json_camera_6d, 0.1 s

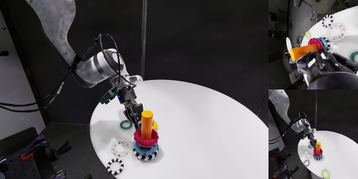R 21 155 575, 38 91 -16, -43 32 84, 27. Camera 503, 0 -88 -48
{"arm": {"position": [0.021, 0.155, 0.575], "rotation": [-0.818, 0.249, -0.519, -0.434, 0.325, 0.840], "gripper": 0.027}}

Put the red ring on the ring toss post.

{"arm": {"position": [0.020, 0.165, 0.584], "rotation": [-0.821, 0.270, -0.502, -0.421, 0.307, 0.854], "gripper": 0.040}}
